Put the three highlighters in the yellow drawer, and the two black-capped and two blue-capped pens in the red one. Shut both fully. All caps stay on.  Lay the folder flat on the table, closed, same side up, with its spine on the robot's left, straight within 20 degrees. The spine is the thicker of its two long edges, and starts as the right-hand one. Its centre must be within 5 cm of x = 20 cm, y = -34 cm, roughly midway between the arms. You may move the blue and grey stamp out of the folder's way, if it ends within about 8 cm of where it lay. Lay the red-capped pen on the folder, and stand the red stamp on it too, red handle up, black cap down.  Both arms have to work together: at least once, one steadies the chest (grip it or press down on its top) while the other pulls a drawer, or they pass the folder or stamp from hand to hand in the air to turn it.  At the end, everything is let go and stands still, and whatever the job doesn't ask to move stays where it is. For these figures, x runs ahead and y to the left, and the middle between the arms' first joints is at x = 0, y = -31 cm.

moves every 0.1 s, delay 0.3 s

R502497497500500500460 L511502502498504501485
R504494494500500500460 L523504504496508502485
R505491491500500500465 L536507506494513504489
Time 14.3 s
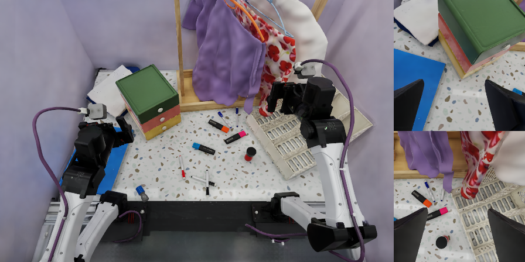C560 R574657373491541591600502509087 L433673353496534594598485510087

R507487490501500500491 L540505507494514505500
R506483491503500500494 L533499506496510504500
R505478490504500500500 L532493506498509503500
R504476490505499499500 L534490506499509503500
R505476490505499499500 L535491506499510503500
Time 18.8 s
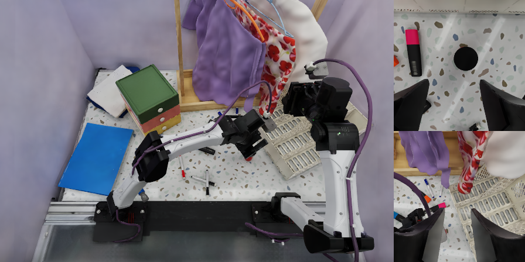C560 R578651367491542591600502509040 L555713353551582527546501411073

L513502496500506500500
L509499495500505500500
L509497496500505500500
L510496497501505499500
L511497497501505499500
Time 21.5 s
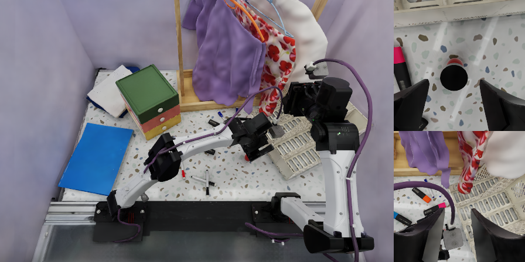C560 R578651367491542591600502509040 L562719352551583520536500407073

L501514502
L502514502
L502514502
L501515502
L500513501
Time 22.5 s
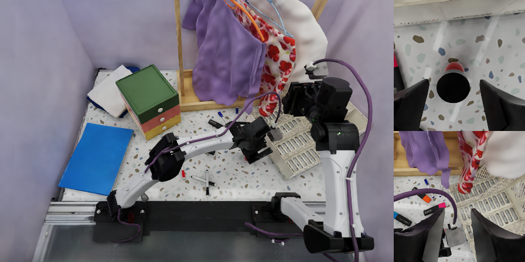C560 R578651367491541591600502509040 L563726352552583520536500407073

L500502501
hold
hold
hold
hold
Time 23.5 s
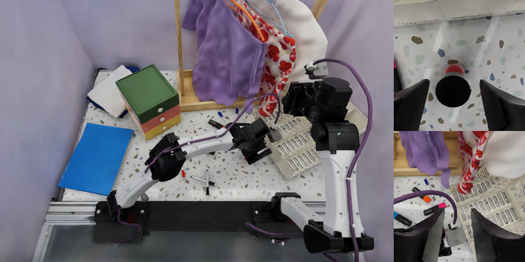C560 R578651367491541591600502509040 L563727352552583520536500407067

L500499500500500500462
L500499500500500500462
L498484501
L497470500
L486460501500497501490
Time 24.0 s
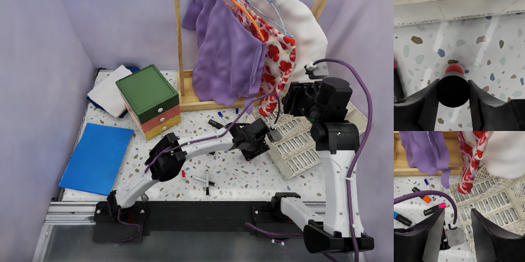C560 R578651367491541591600502509040 L563727352552583520536500407039

L477452502500494500490
L467449503499491500490
L470450504500491498490
L466450506501489497490
L462457506501487497490
L454464505500486499490
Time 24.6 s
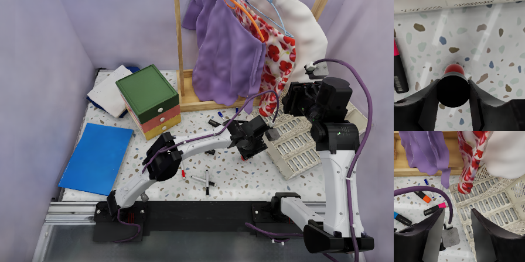C560 R578651367491541591600502509040 L558722351548586519538499407039

L464467506500487498490
L464465508501487497490
L461466507501487497490
L453469505500486499490
L462469506501488498490
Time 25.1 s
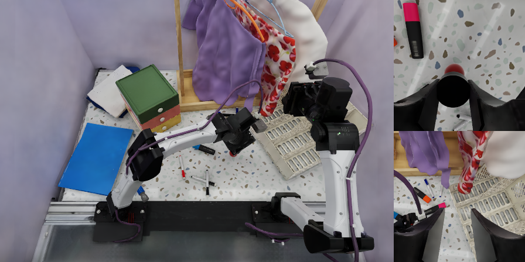C560 R578651367491541591600502509040 L544713353545586522547498412039

L462469507502488498490
L459473505502488498490
L452477503501487499490
L460477504501489499490
L461475505502489498490
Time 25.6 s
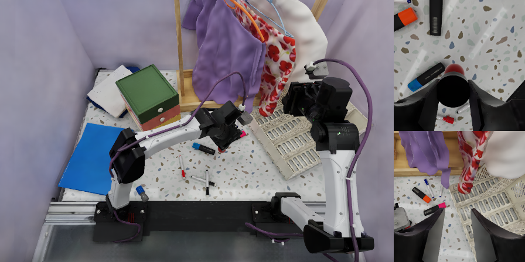C560 R578651367491541591600502509040 L530708354543586526557497418039

L459477504501489499490
L451481502500487500490
L459481502501489500490
L458481501501489499490
L457482500501489499490
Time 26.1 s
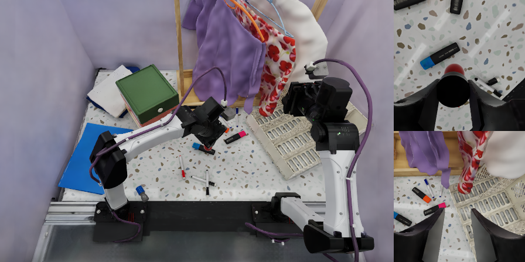C560 R578651367491541591600502509040 L515704356539587530565497424039

L450484500500488500490
L458484500501489500490
L459484499501490500490
L458487497501490500490
L451489497500489501490
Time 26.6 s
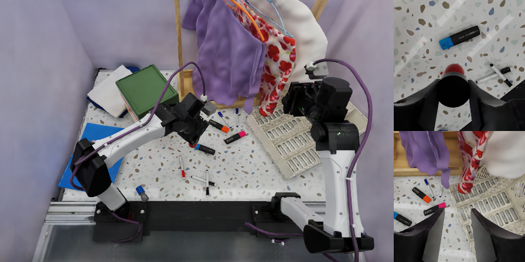C560 R578651367491541591600502509040 L499700357536587535574497433039

L457489498500490500490
R493506499498499499500 L459488498501491500490
R487511498496499499500 L458490496500491500490
R481517497494498499500 L452491496500491501490
R486518497494500499500 L460491496500493501490
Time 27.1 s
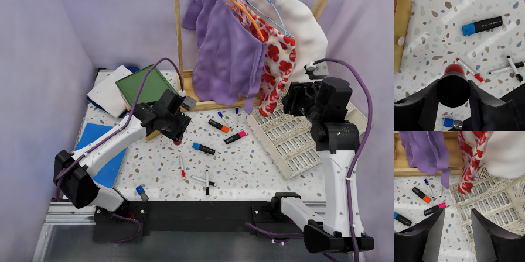C560 R578651367491541591600502509040 L484697359531586540582497443039

R485527496490502499500 L461491495500493501490
R481535495487502498500 L461493495500493501490
R474543494484501498500 L454495495499492501490
R482541494486503497500 L461495495500493501490
R484541492486504497500 L463494496500494501490
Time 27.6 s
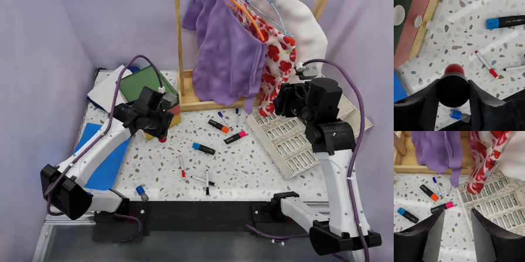C560 R570652367485543589599503515040 L469694360526586545588498453039

R483539491487505496500 L463496498500494500490
R476541490486503496500 L458497500500492500490
R483538492487504495500 L464497499500493501490
R485539491487505495500 L467497501500494501490
R485538489488505494500 L467498504500494500490
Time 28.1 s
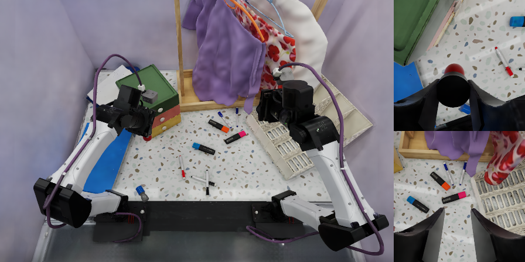C560 R557661365481553583598505519040 L452694362519586548594498465039

R478540487487503494500 L461499509500492500490
R484537489488503494500 L468499508500494500490
R486538489489505494500 L472501513500495500490
R485538488489505493500 L472502519501495500490
R479539485489503493500 L467502526502493500490
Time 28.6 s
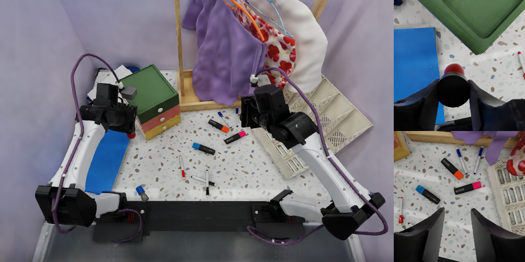C560 R545671362480563575598506521040 L436694364511586550598499479039

R485535488490503493500 L472498525504494500490
R487535488490504493500 L473495529505494500490
R487534487491504493500 L472493532507494500490
R481537485490503492500 L467494537507492501490
R487533487492503492500 L472495532506494501490
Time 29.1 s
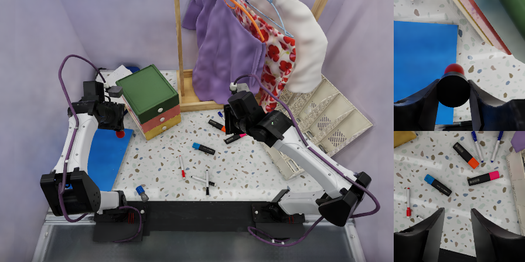C560 R533680359480571568597507521040 L424699368506588547599499490039

R487531488492504492500 L473496533506494501490
R487529488493504493500 L471495534506493501490
R481531486493503493500 L465497538506491501490
R486525488494503493500 L471496532506493501490
R485522489495503494500 L471498532506493501490
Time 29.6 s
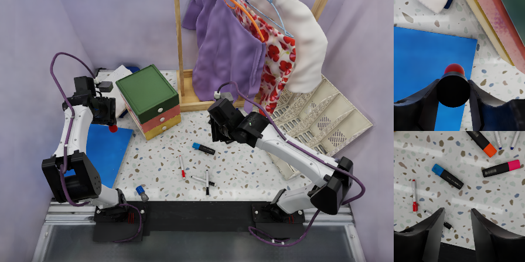C560 R523691355482578560598506521040 L413702377501588548600499499039

R483519490496503495500 L470498533506492502490
R479523488495503494500 L464498538507490502490
R485521490496502494500 L469498533506491502490
R485524490496503494500 L469500531506489502490
R484524489496503494500 L468500532506488502490
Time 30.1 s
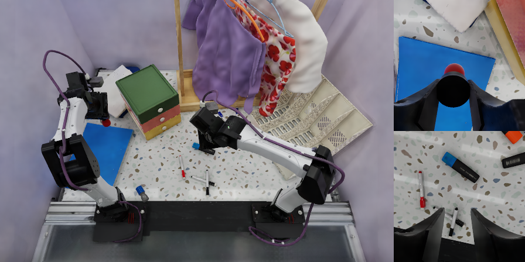C560 R512701351484583553598505521040 L402707387497587549600500508039

R477526487495502495500 L463501537506487502490
R483522489496501495500 L468499531506488502490
R485524489495501495500 L471500527505488502490
R484525489495502496500 L474500524505488502490
R477529487494501496500 L471500528506488502490
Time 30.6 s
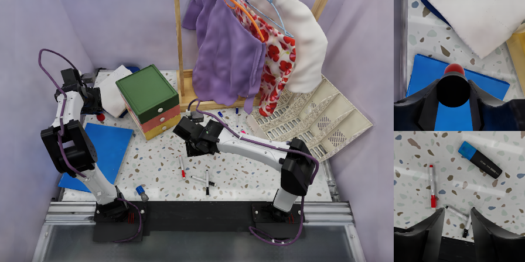C560 R502711346487587547598503521040 L392712396492586550598499517039

R483526487494500496500 L474499524505489502490
R486529488494500495500 L478501519505490502490
R488528490495501496500 L482501516505491502490
R486529492495501496500 L484501516505492502490
R491525491496500496500 L485500514504493502490
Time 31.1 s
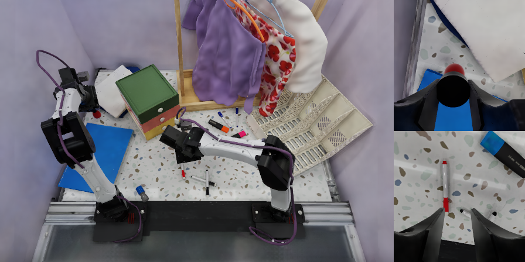C560 R493721343490590541598502521040 L385718403487586550596499527039

R497523494497500496500 L487502511504494502490
R501518497498500497500 L488502510504495502490
R503518499499500497500 L489501510504495502490
R505520498498500496500 L491505507503495501490
R509521498498500495500 L493508504502495501490
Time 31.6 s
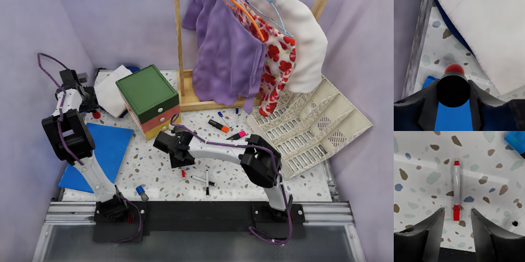C560 R487730341491592537598502520040 L382721405484585550595499531039

R511520497498500494500 L494509502501496500490
R514520497498500493500 L494509502501496500490
R515521496498500493500 L494509502501496501490
R517522496498500493500 L494511502501496501490
R517520496498500492500 L495509501501496500490
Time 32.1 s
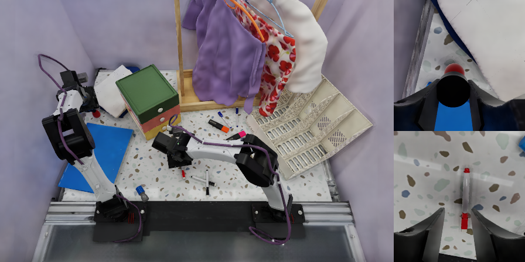C560 R484733342488592538598505521040 L381723407483584552595500532039

R517517496498500492500 L494506502501496500490
R516514496498500493500 L494503502501496500490
R516512496498500493500 L495501502501496501490
R516510496498500493500 L495501502501496500490
R517510495498500493500 L495501501500496500490
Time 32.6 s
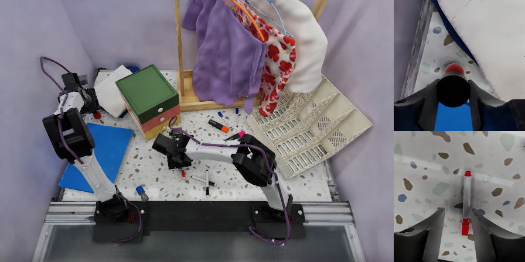C560 R484737342488592537598505521040 L381726407483583552595500532039

R517510495498500493500 L496501501500497500490
R516509496499500493500 L496501501
R511505498499500495500 L497498501
R506502500 L498497502
R503500501 L499497502
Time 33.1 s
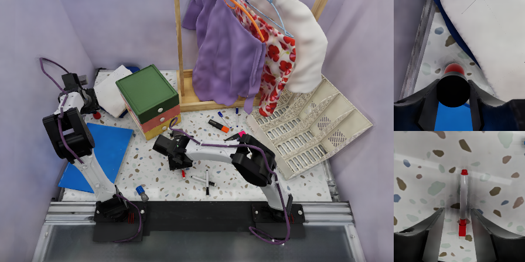C560 R486738341490593536598502521040 L380727407482584552594499534039

R501499502 L499497502
R500499503 L499497502
R500499503 L499497502
R500499503 L499497502
R500499503 L499497502
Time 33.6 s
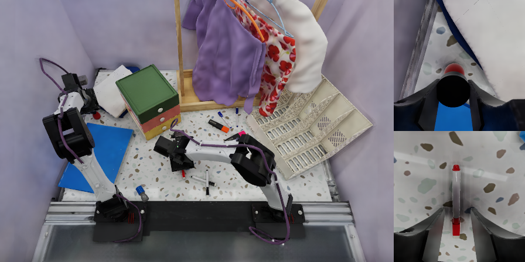C560 R488739340493594535598499521040 L380727407481584552594499535039

R500499502 L500497502
R500499502
R500499502
R500499502
R500499502
R500499502
R500499502
R500499502
hold
R497499497
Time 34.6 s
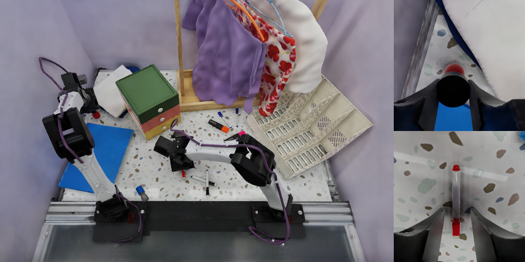C560 R488739341494593535598499520040 L379726407481583552594500535039

R496500495
R496500495
R497500496499499501460 L501500499500500500537
R497499497499499501460 L501500499500500500537
R498500498499499501475 L500500499500500500535
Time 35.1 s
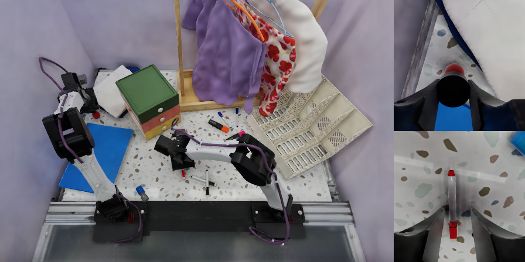C560 R489739342495593537598498519040 L379726407481583552594500535039

R497500498499499501492
R498500498499500501492
R498500498499500501492
R498500498
R500486496 L501488499
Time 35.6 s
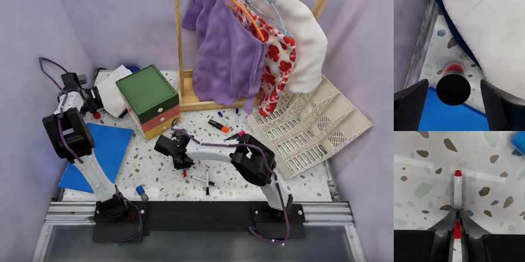C560 R489739342495593537598498520008 L379726407481583552594500535075

R502472493 L501476499
R521459493499499501492 L502463498500502501500
R538446495500498502492 L502452497501504503500
R549447499501498503492 L506456492502508506500
R554457502500498503492 L509461487502512508500
R554474505 L510467486502514510500
R541490502 L510479487501512508500
R540494500499497498492 L512488487500513508471
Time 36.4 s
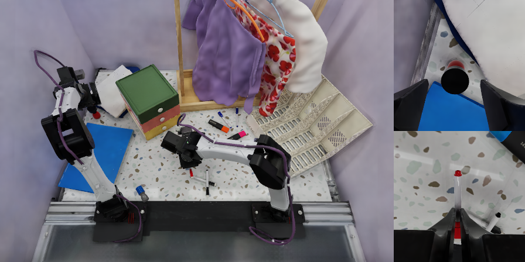C560 R497727340492593535598500522008 L379717407480583553595501533075

R540493500500497499492 L513490487500514508471
R548492501 L514488487501516510479
R537489505 L511483493504514509500
R535491505502498502492 L511481495505514510500
R536494504501497502492 L511483495505515510500
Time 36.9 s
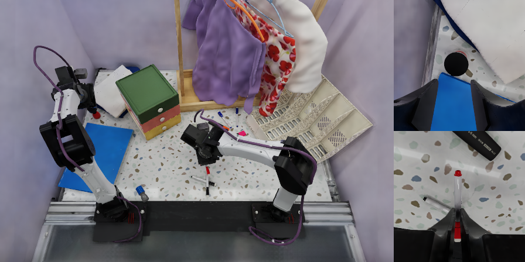C560 R514724340494594532597499523008 L381712402480581555597510520047

R545498502500497501492 L514487492504516510500
R536496504501498501492 L512488494504514508500
R534496503503497502492 L513488494505515508500
R535499502502496502492 L514489494505516509500
R544502500501496501492 L517492490505517510500
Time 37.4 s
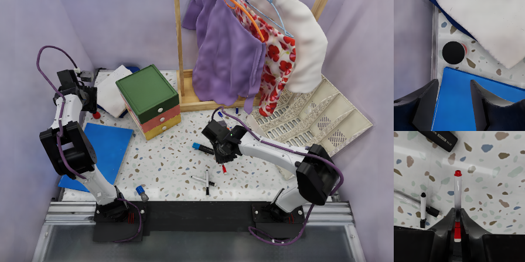C560 R530722341493595532597499523008 L384709398480579558598520506046

R535499503502497501492 L515491494505515508500
R533501502503496501492 L515491495505515508500
R535504501503496501492 L514491495505516509500
R542508499502496501492 L517495491505517510500
R534504501502497501492 L515495493504515508500
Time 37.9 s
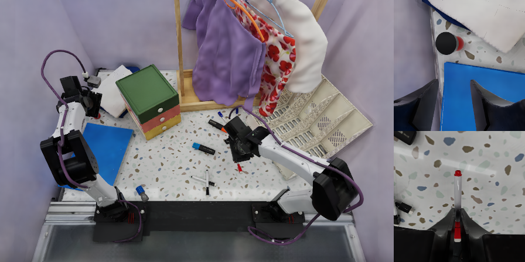C560 R544722342492594532597500523008 L388707394482576562595529492046

R529509502503496501492 L516493493505516509500
R529516503503495501492 L516493493506517510500
R532521501503495501492 L518497489505518510500
R525526505503496501492 L522497486505521512500
R511530510505495502492 L523496486506523514500
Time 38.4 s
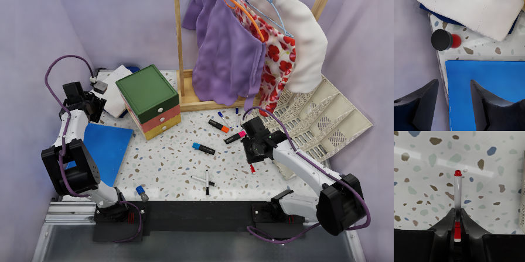C560 R558725341492594532597500524008 L391707390483573566590539479046

R501529512505495502492 L526499483506525516500
R498527512504497502492 L527500483506526516500
R498515512505499502492 L526500484506527517500
R498506512505500502492 L527501485506527517500
R499502509504500502492 L528502485506527517500
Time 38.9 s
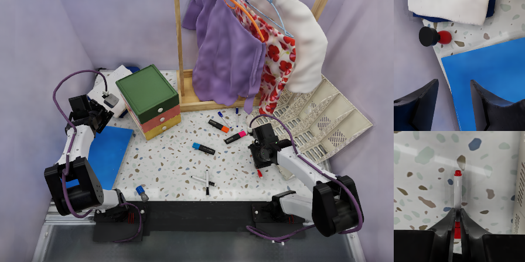C560 R566736340491595531596501527008 L398708381488570571577552462046

R500501506503500501492 L529504484506527517500
R500502503 L530505485506527517500
R500502502 L530506485506527518500
R501502501 L532507486505527518500
L532508486505527517500
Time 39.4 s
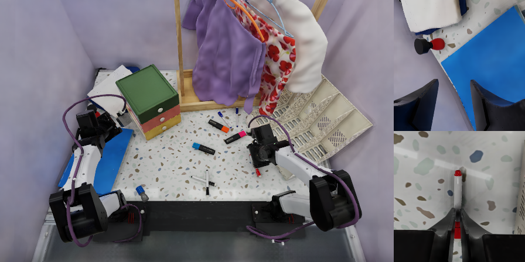C560 R566738343489594533596501528008 L407709373495565576551567446046

L532509486505526517500
L532511486505526517500
L534511487505526517500
L534511488504526517500
L536510490504525516500
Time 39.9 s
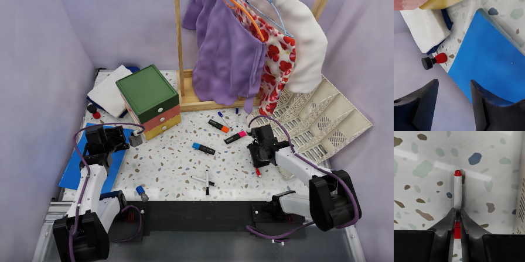C560 R566739344489593535596501528008 L417712366505560580519578440046

L536510490503525517500
L537511491502524517500
L537510493501523518500
L535510496500520517500
L530511498500516515500
